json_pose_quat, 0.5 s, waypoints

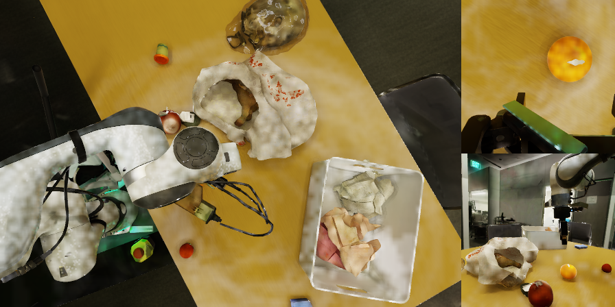R 370 13 163, -11 -9 -99, -60 80 0, 85. Camera 444 -5 886, 3 6 -100, 94 -35 1
{"arm": {"position": [0.370, 0.013, 0.163], "rotation": [0.069, 0.317, -0.945, 0.024], "gripper": 0.085}}

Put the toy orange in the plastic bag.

{"arm": {"position": [0.344, 0.025, 0.146], "rotation": [0.073, 0.287, -0.955, 0.022]}}
